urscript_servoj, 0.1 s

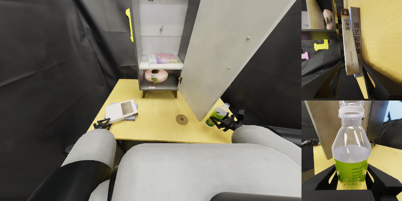R joints 24 100 -25 -104 84 -66 -52, 385 -341 146, 68 74 0, 74 -68 0, 58. L joints 33 27 42 -100 -72 -62 10, 395 370 48, 89 -42 -21, -19 8 -98, 53. Torso joints 621. Base. Camera 63 61 597, 71 1 -70, 0 -100 -1
servoj([0.4105, 1.7482, -0.4332, -1.8110, 1.4642, -1.1448, -0.9146]) # right
rq_move(91) # right
servoj([0.5695, 0.4773, 0.7351, -1.7402, -1.2605, -1.0871, 0.1771]) # left
rq_move(105) # left
set_torso([0.621])
set_base([0.000, 0.000, 0.0000])

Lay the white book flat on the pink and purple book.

rq_move(98) # right
servoj([0.5695, 0.4735, 0.7352, -1.7448, -1.2605, -1.0856, 0.1714]) # left
rq_move(130) # left
set_base([0.000, 0.000, 0.0003])
